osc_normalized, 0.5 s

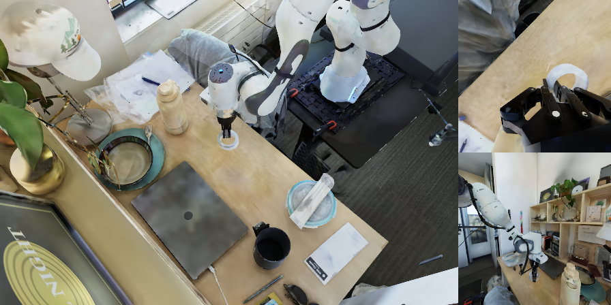R 510 -113 88, -3 1 -100, 63 78 -1, 14. Camera 930 389 1219, -29 -34 -89, -75 67 -1

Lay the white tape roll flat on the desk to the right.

[-0.001, -0.120, -0.243, -0.003, 0.000, -0.134, 1.00]
